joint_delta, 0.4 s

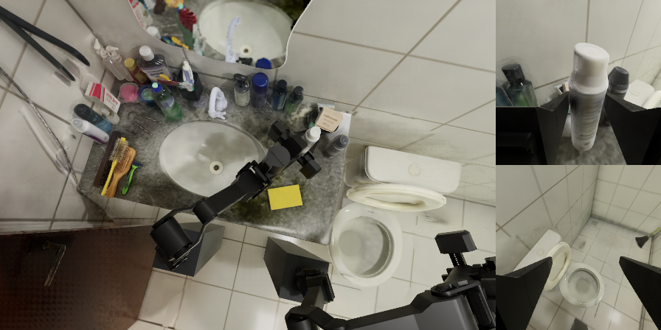R joints -63 68 74 -47 0 -1, 158 -513 280, 35 -67 -66, -88 -47 1, 86. L joints -38 107 57 35 0 -1, 421 -118 151, 76 -59 -25, -61 -79 2, 37. Camera 148 9 927, 19 4 -98, 22 -98 0

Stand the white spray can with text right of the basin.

L489596538558509502463
